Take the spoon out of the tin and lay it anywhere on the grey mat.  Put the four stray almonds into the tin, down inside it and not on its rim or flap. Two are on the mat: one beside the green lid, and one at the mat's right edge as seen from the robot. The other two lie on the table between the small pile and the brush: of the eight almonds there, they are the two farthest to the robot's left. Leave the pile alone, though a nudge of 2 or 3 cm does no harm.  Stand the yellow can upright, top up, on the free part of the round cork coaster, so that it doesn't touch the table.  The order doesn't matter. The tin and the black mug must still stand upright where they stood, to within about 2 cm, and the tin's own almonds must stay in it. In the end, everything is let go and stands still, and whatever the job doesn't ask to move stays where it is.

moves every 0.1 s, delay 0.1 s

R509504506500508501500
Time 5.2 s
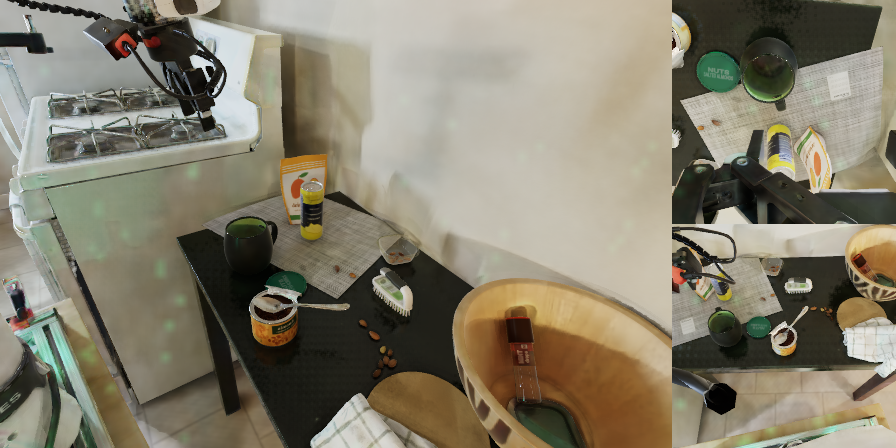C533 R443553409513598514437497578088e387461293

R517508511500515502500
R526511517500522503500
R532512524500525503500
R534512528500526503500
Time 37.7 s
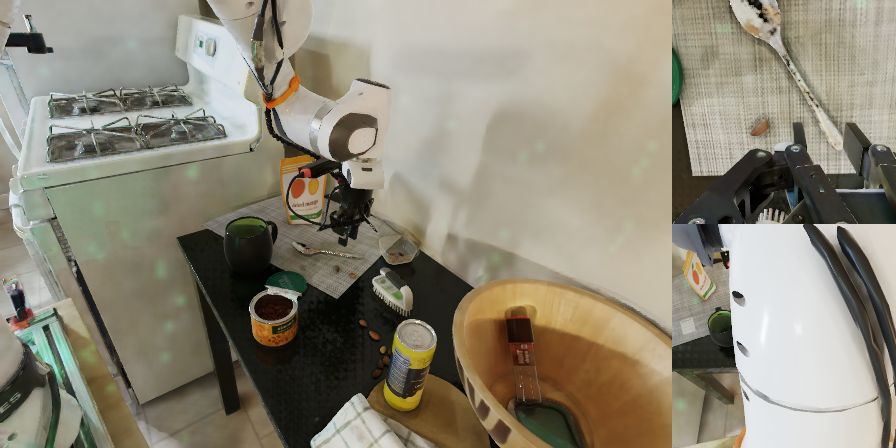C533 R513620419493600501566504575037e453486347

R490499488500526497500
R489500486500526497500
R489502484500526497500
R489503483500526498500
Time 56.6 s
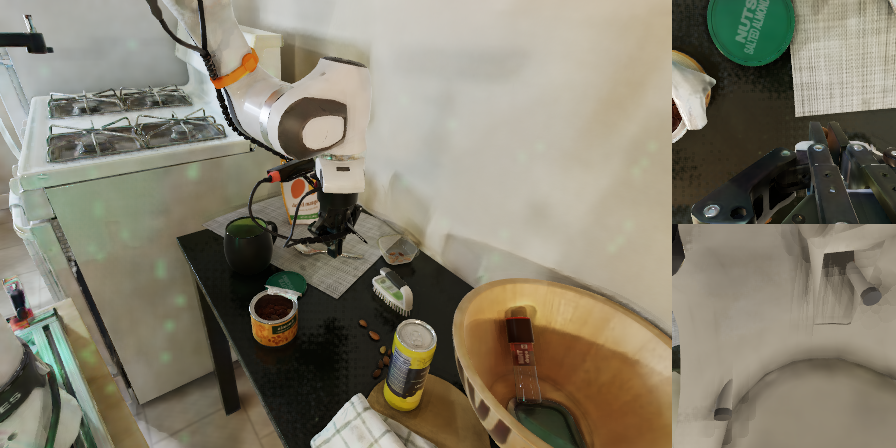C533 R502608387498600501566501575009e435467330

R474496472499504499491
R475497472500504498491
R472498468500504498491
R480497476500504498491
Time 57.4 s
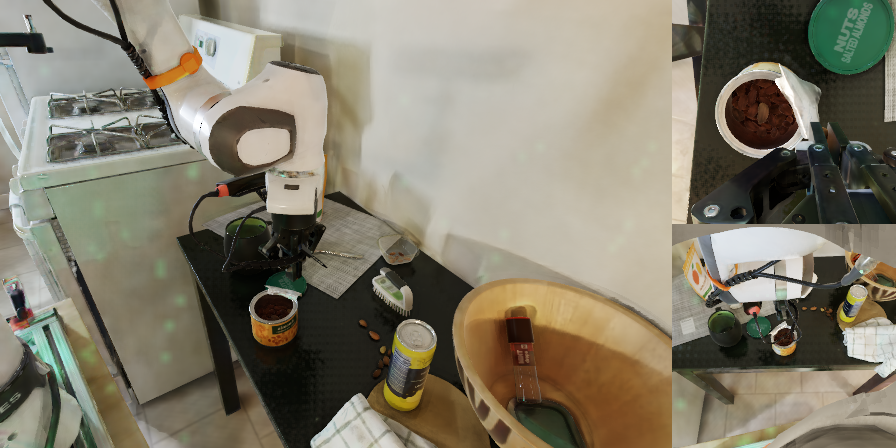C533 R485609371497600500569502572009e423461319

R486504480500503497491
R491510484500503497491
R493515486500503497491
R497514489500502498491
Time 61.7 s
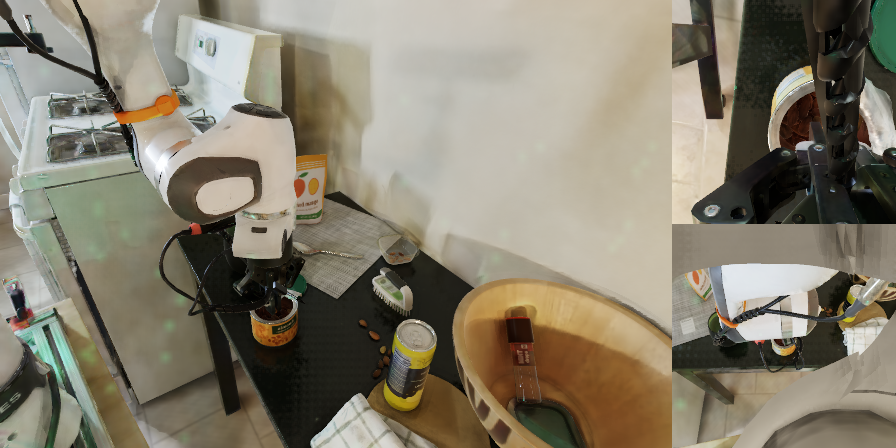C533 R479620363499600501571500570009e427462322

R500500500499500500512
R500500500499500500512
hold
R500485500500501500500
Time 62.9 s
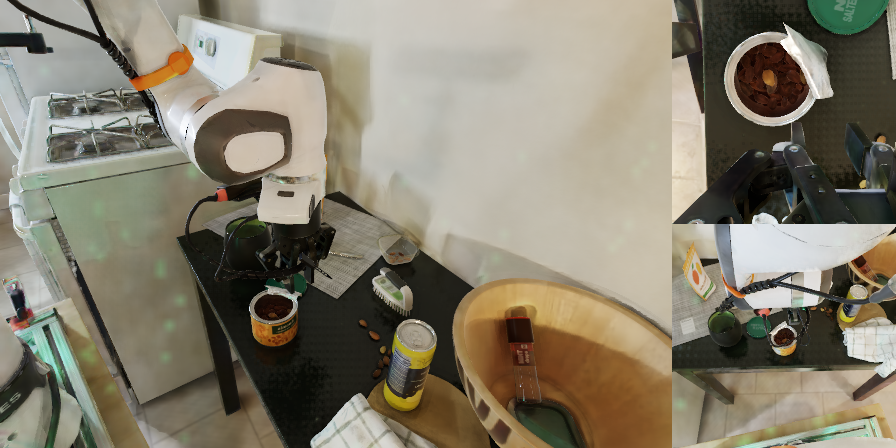C533 R494606364502600502578498563036e423460317

R554522507498501503500
R554526508499502503500
R553529508499502503500
R550531508499502503500
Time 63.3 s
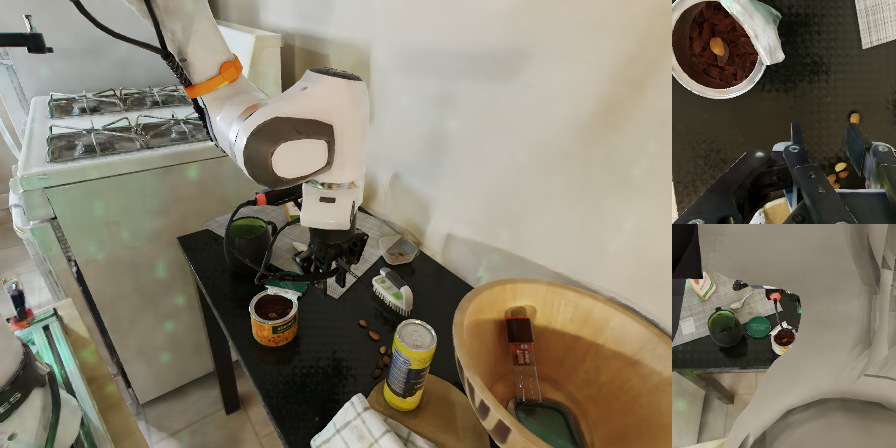C533 R507609365501600501580498560036e433464323

R540539507
R530544506
R522545505
R517537506
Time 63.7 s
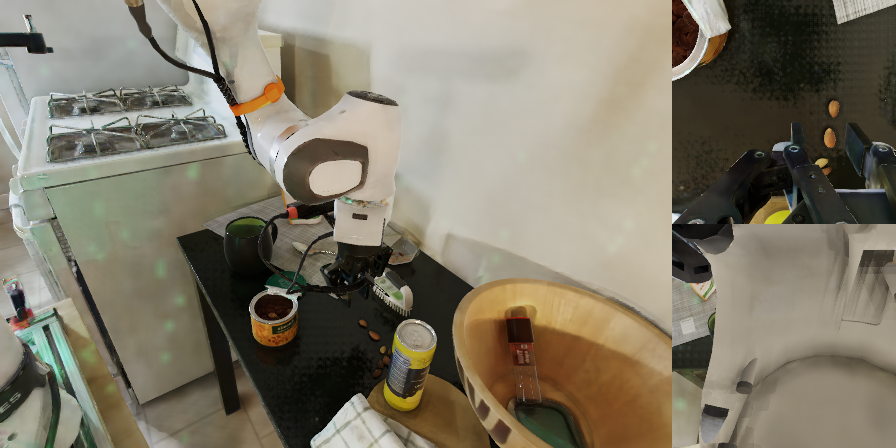C533 R515618366499600499581501559036e442469329

R514533506
R512529507
R510527506
R509526506502498499500
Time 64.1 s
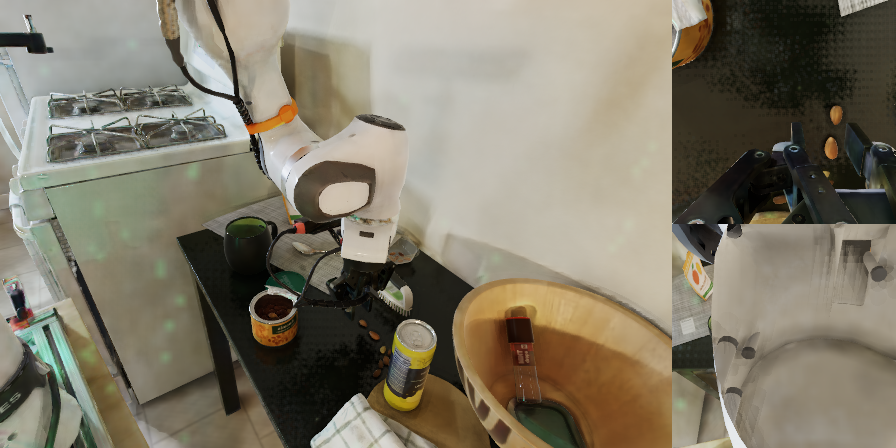C533 R517624366498600498581502559036e447473333

R509524506502498499500
R508521506
R508520506
R508520505
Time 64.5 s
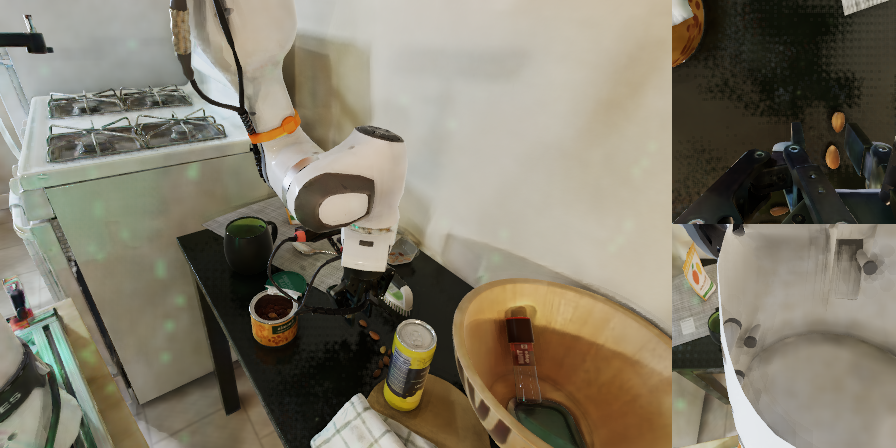C533 R517627366499600498581502559036e449475334

R508520505
R507519505
R507516505
R507514505
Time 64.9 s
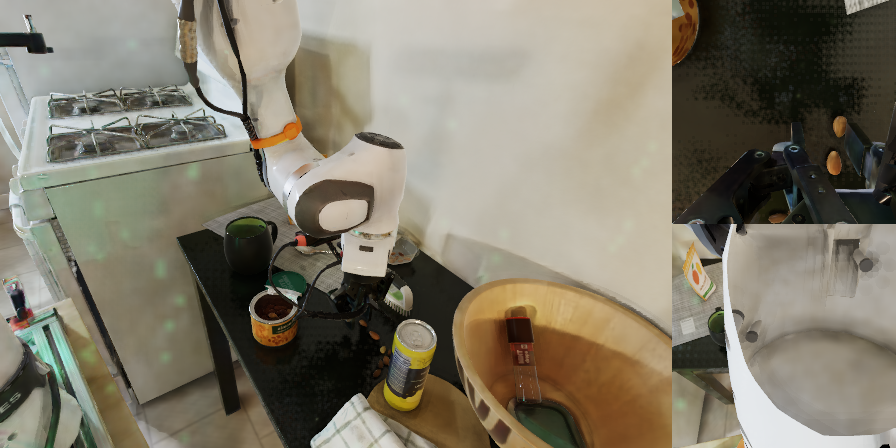C533 R517630366499600498581502559036e450476335

R507512505
R507511505
R507511505
R506510503
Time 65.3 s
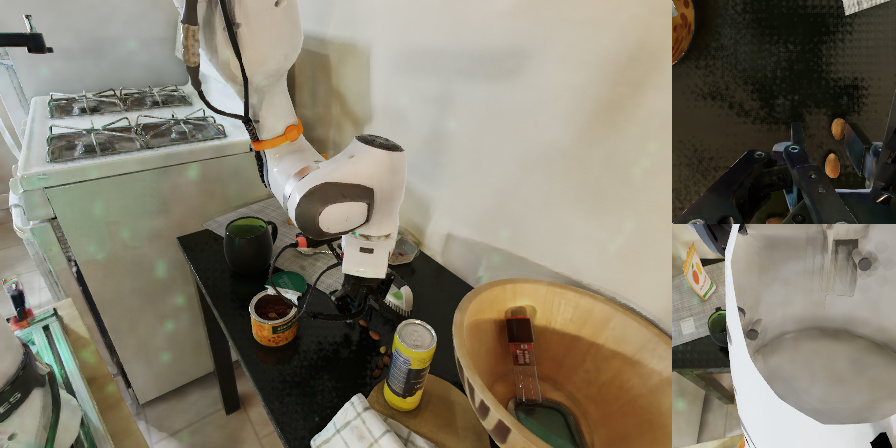C533 R518631367499600499580501559036e451477335

R504508502
R502505501
hold
hold
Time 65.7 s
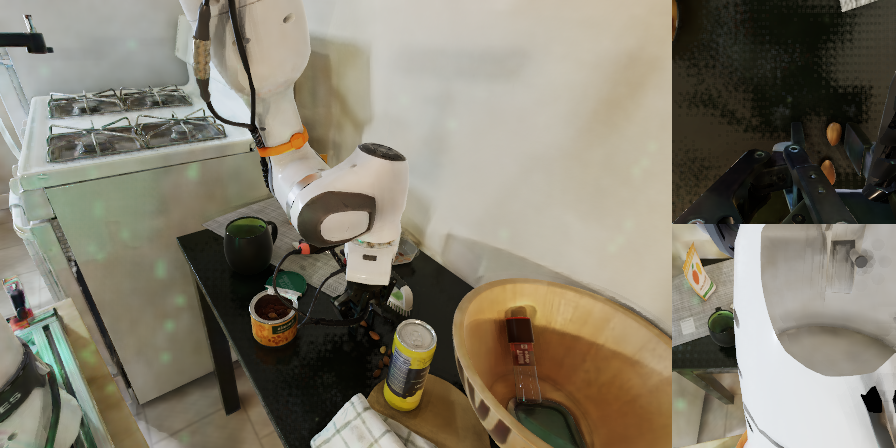C533 R519633367499600500580501560036e453479336

R499498500
R499498500
R499498500
R499498500
R499498500
R499498500
R499498499
R499498499
R499498500
R499498499
R499498499
R499498499
R499498499
R499499499
R498499499
R498500499
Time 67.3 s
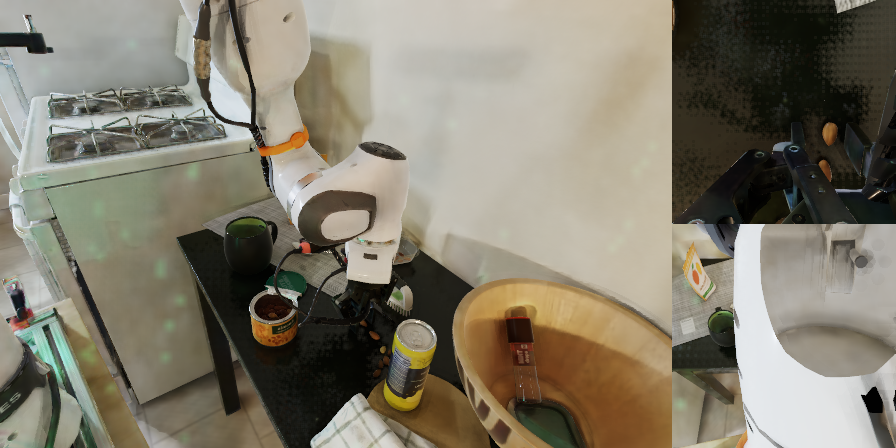C533 R520633368500600500580500560036e453479336

R498500499
R498500499500500500464
R498500499500500500464
R498500499500500500468
R499500499500500500478
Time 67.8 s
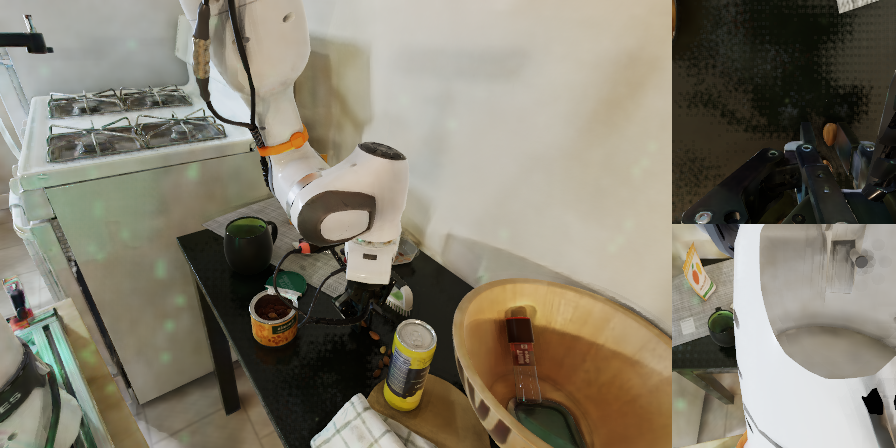C533 R519633367499600500580501560012e453479336

R500499500500500500488
R500500500500500500490
R501500500500500500490
R500500500500500500490
hold
R497485500
R495470499
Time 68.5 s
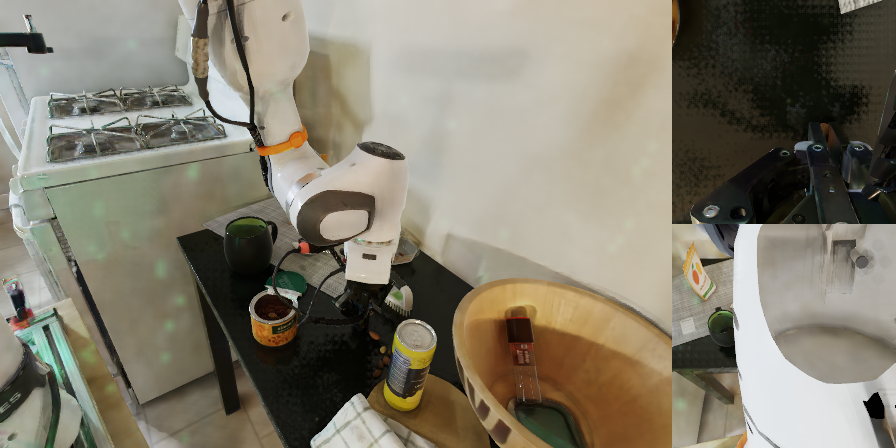C533 R519632367499600500580500560010e451477335

R487450498
R479435496
R462435493499499501490
R449440491
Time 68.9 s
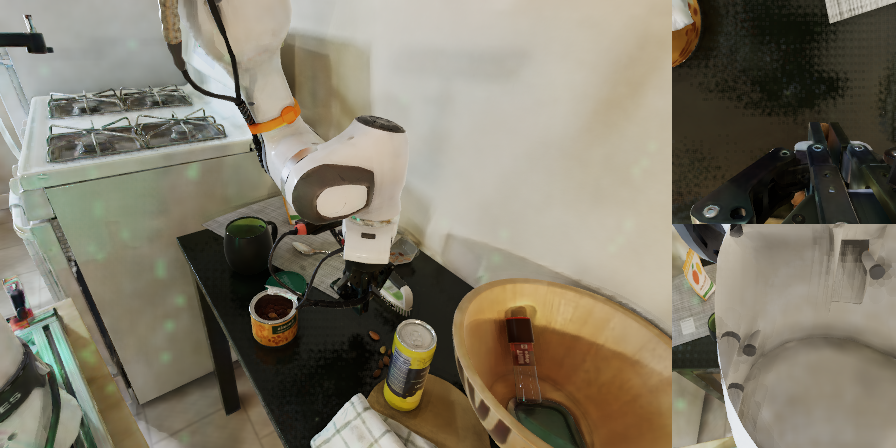C533 R516618368500600502579499561010e443471330

R441459489
R440475488
R443487487
R446495488498500500490
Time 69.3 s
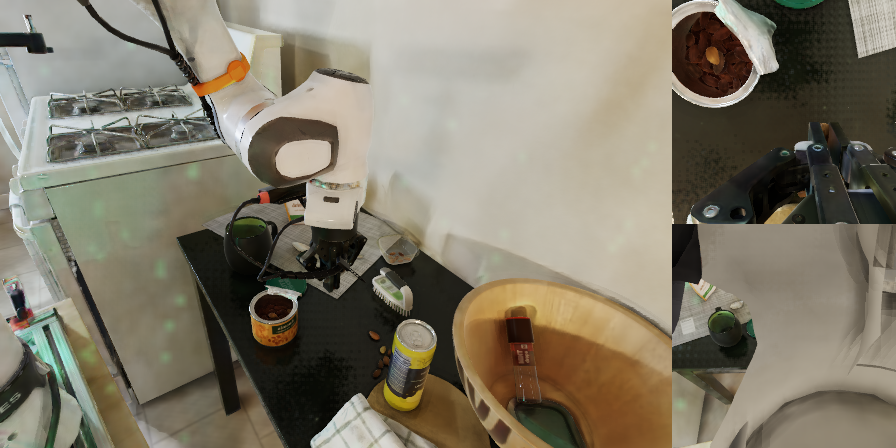C533 R500608366499600502579500561010e429462321

R449498490
R452499493
R468498496
R477506498
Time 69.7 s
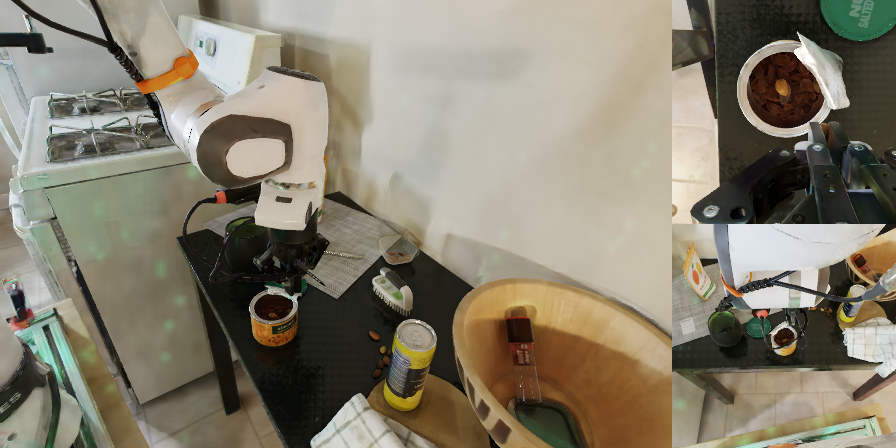C533 R484609363497600500578503562010e422460316

R485512499
R487517500
R491515502
R496516504
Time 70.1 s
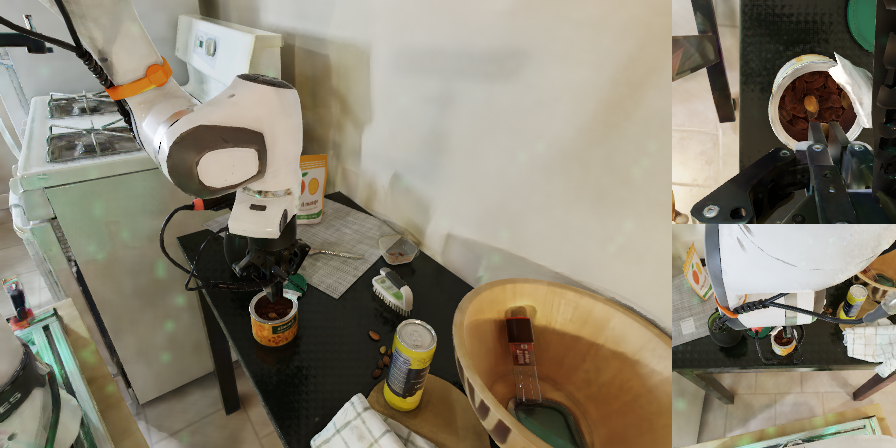C533 R479611362498600501579501562010e420459315

R501516505
R504517506
R504517506
R504517506
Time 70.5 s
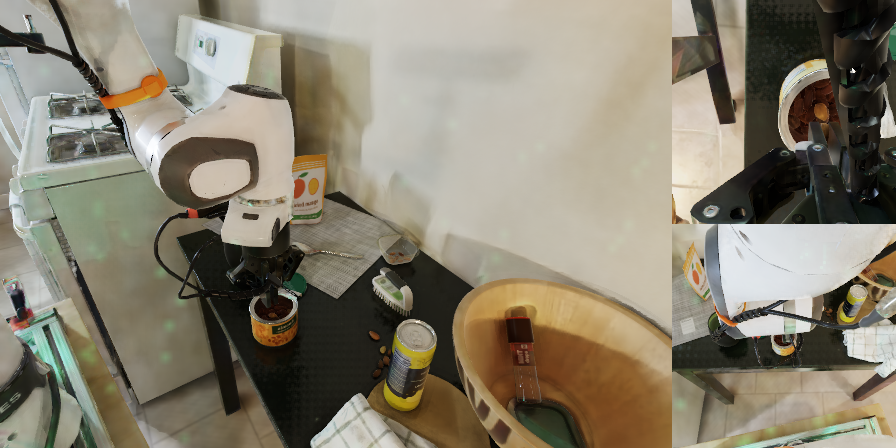C533 R478614362498600501579501562010e422460317

R504517507
R504516507
R504514507
R504511507
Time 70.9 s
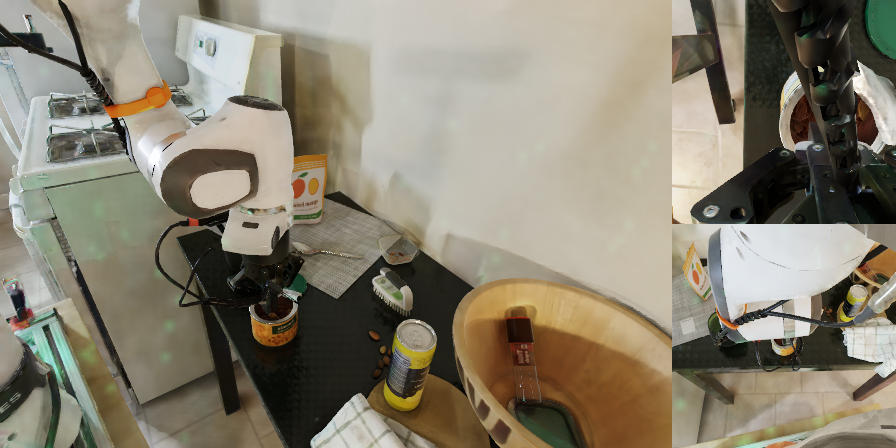C533 R477618361499600500578501562010e424461319

R505508508
R505506508
R505505509
R505505508
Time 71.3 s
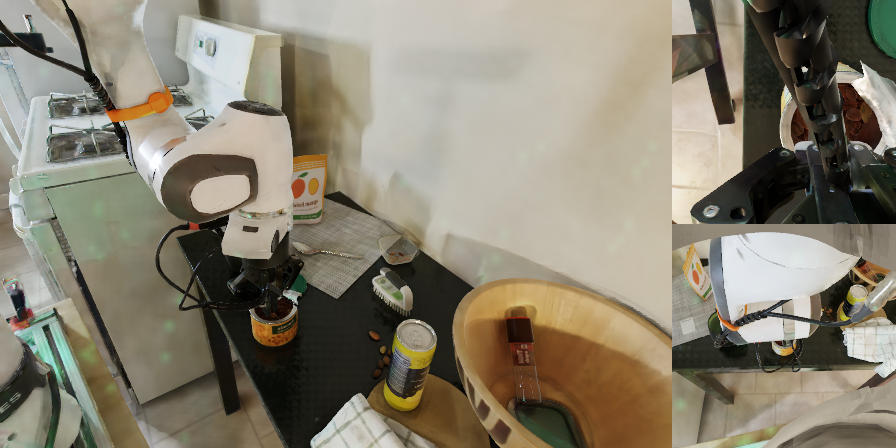C533 R478619362499600500579501562010e425461321

R504504506
R503503503
R502501501
hold
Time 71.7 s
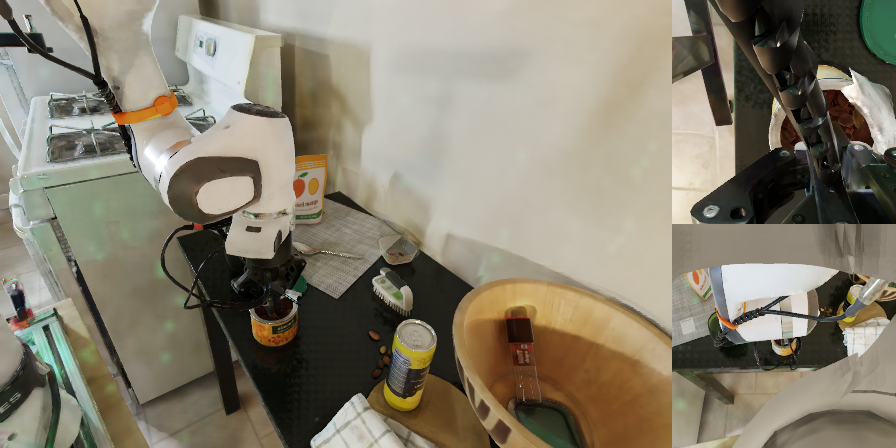C533 R479620363499600500579500561010e427462322

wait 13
R499500499
R498500498
R499500498
hold
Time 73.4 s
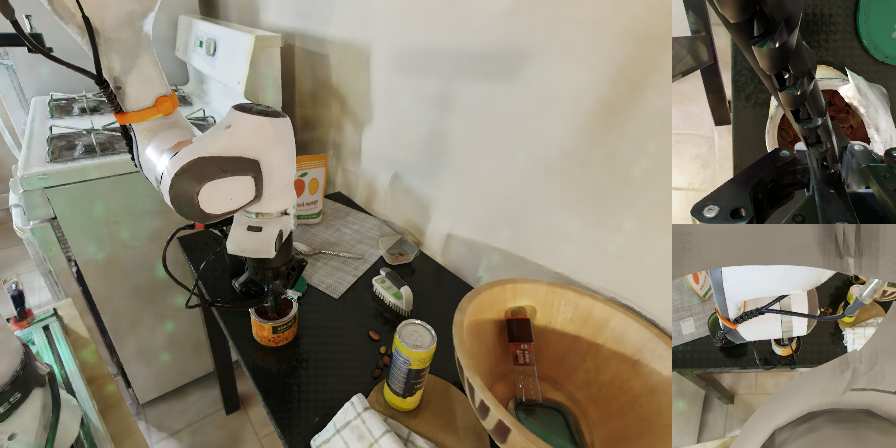C533 R479620363499600500579500561010e427462322

hold
hold
hold
R500500500500499500514
R500500500500499500512
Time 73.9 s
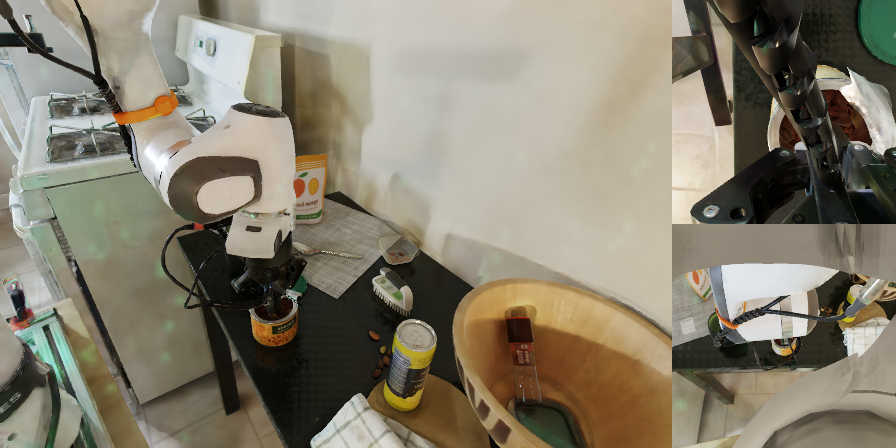C533 R479620363500600500579500561010e427462322

R500500500500499500512
hold
R500484500
R500468499
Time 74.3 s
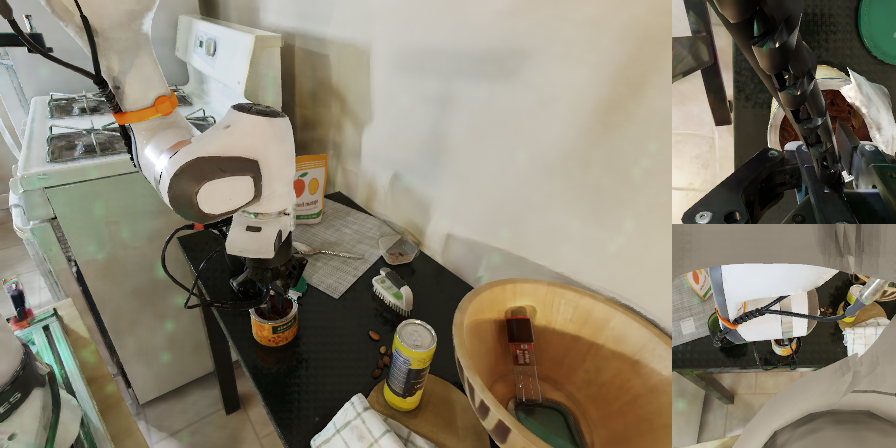C533 R479619363500600501579500561022e425461321

R513462499500498500514
R527462497500498500514
R532470496499498500511
R540485495
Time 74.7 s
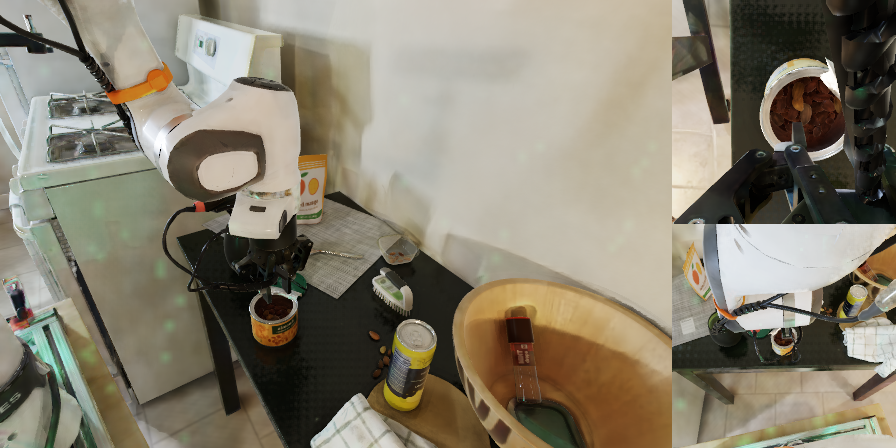C533 R483609364500600502579499562036e421460316

R545498496498498501500
R550508497497498501500
R540512498497498502500
R542516500497498502500
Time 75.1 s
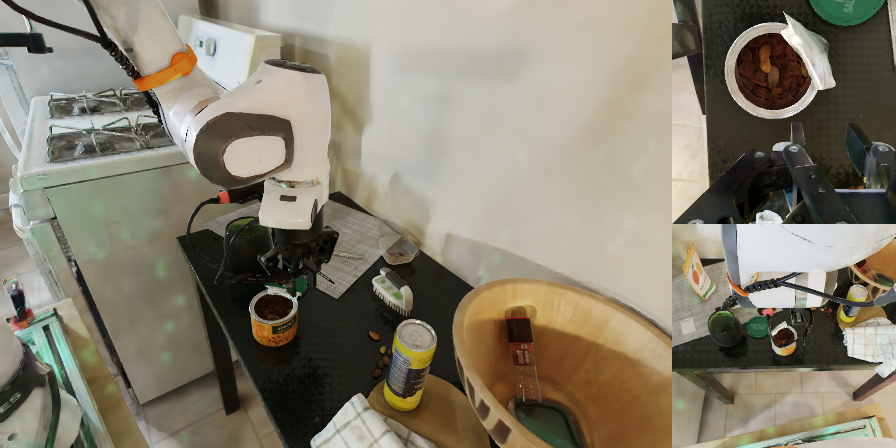C533 R494606362501600502578497562036e423460316

R545517501497498502500
R551517501498498502500
R541515501498499502500
R542519500498499502500
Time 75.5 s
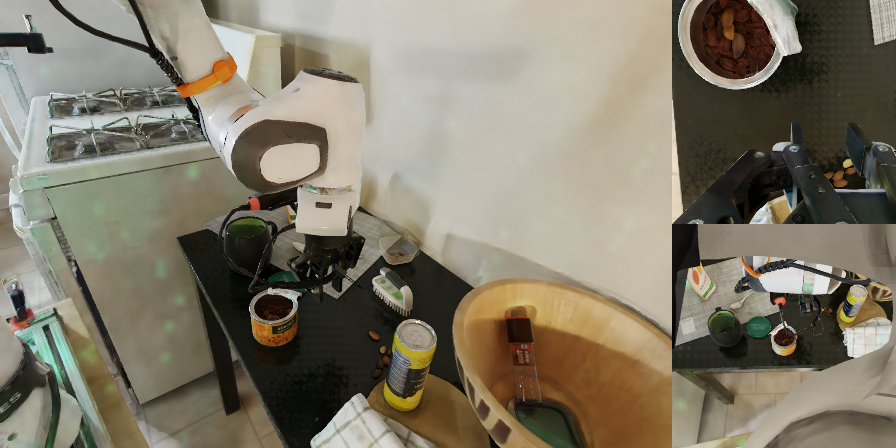C533 R506608361501600502578497563036e430463320

R543522501498499502500
R548525501498498503500
R539522501498498503500
R533532501498499503500
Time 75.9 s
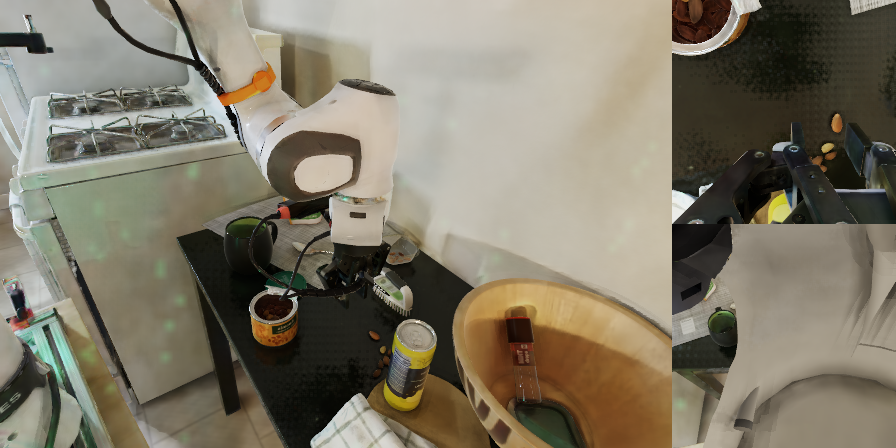C533 R516611361501600502577498563036e438466325

R525539503498499502500
R521543503498499502500
R517536504
R515534505
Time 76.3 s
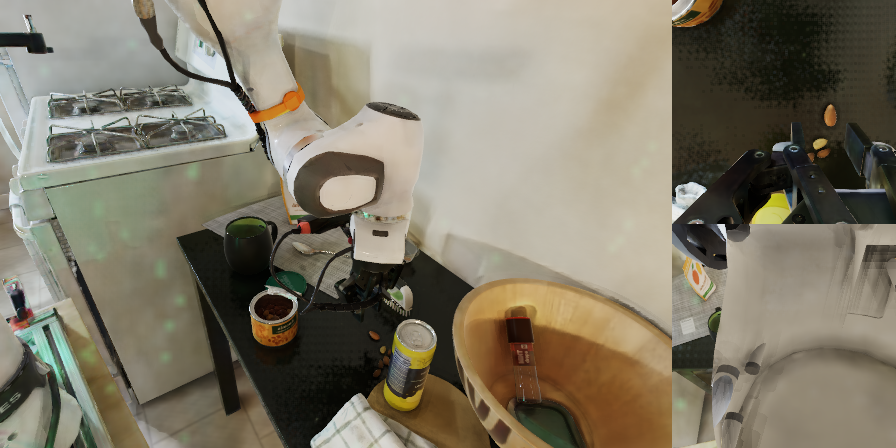C533 R521619360499600500578501563036e445471329

R513531506
R511529506
R510527506
R509525506
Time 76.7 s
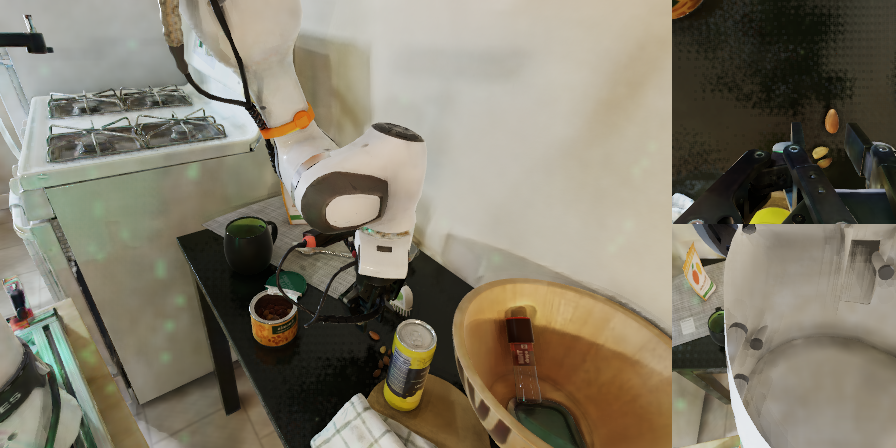C533 R522625360498600500578501563036e449474331

R509522506
R509520506
R508520505
R508521505
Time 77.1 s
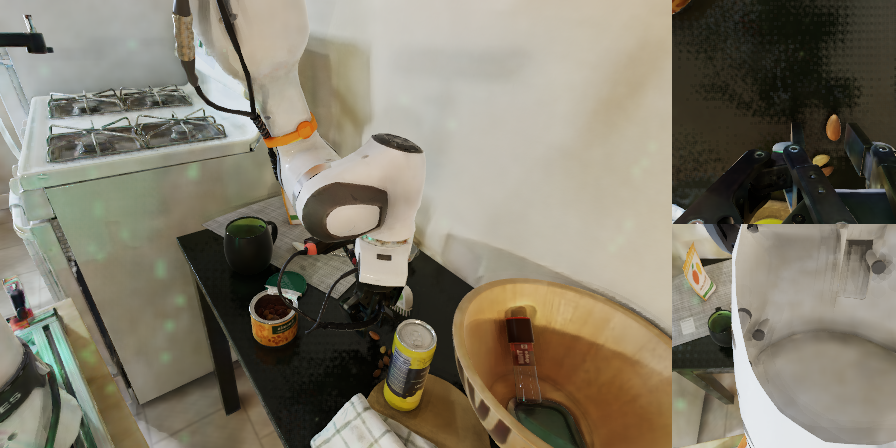C533 R522628360498600500577501563036e451476333

R507520505
R507517505
R507515505
R507512505
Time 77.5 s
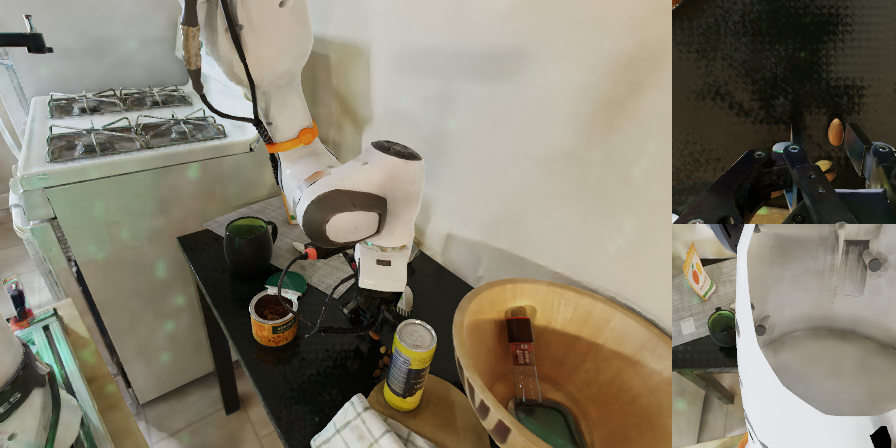C533 R522630360498600500577502563036e452477333

R507511505
R507511505
R506511504
R504509502
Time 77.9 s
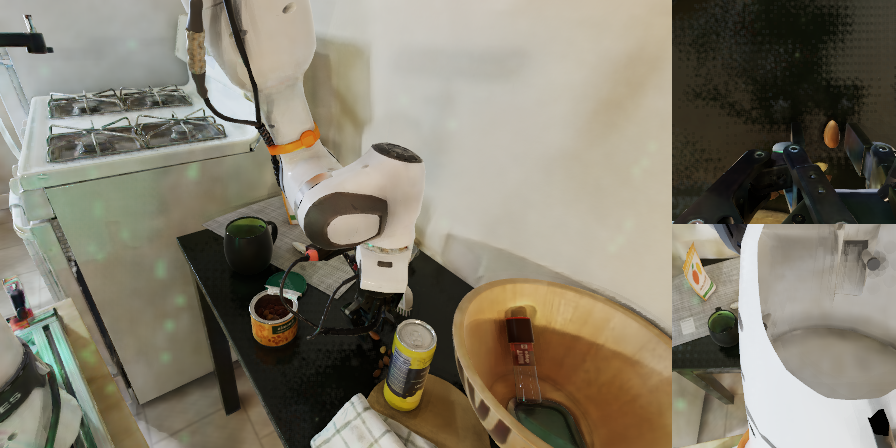C533 R523631361499600500577501564036e454478334

R503505501
hold
hold
R499498500
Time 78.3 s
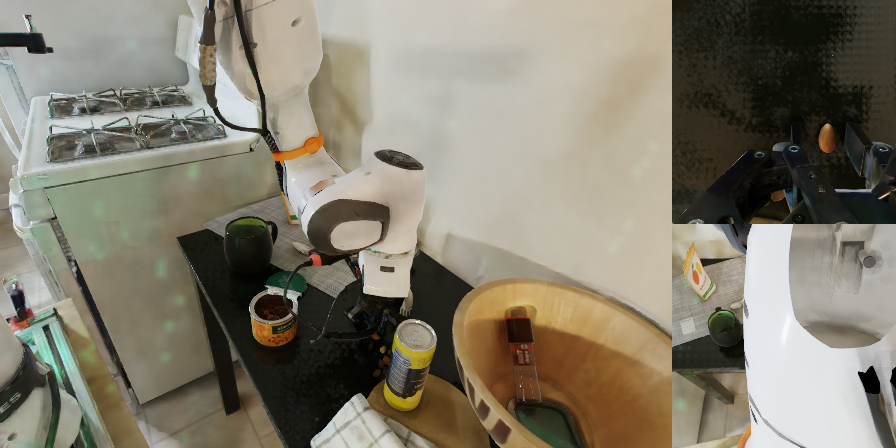C533 R524633361499600500577500564036e455480335

R498498500
R498498500
R498498500
R498498499
R498498499
R498498499
R498498499
R498498499
R498498499
R498498499
R498498499
R498498499
R498498499
R498499499
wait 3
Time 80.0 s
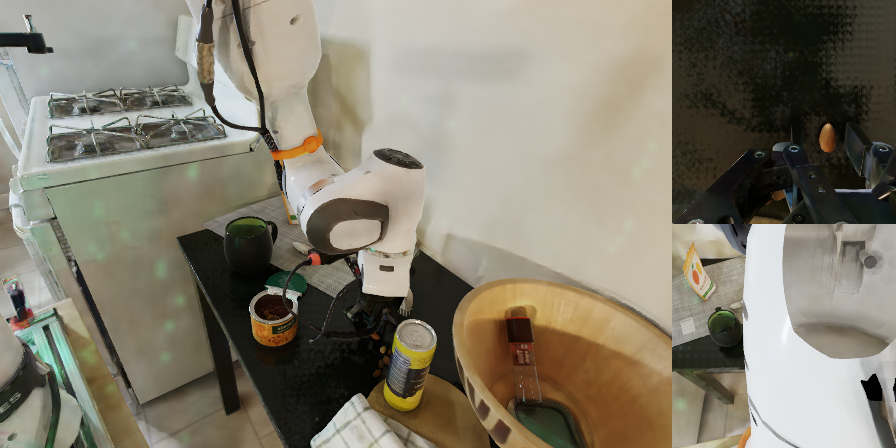C533 R524633361499600500577500564036e455480335

hold
R500500500500500500464
R501500500500500500464
R501500500500500500468
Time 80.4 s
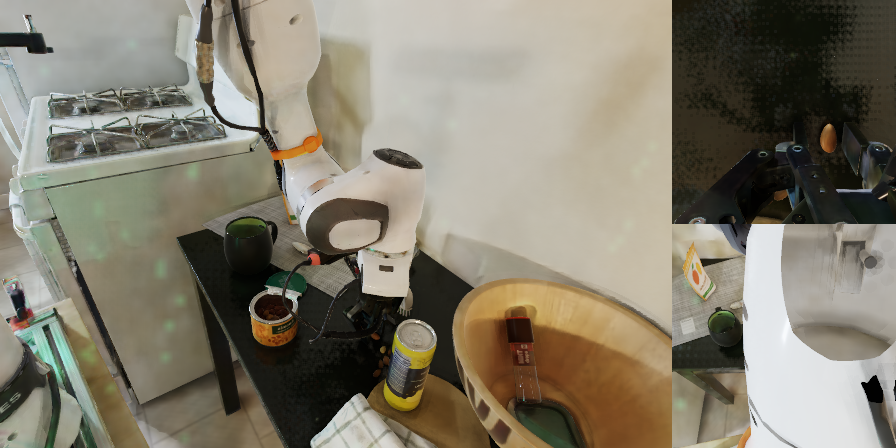C533 R524633361499600500577500564022e455480334

R501500500500500500478
R500500500500500500488
R500500500500500500491
R501500500500500500490
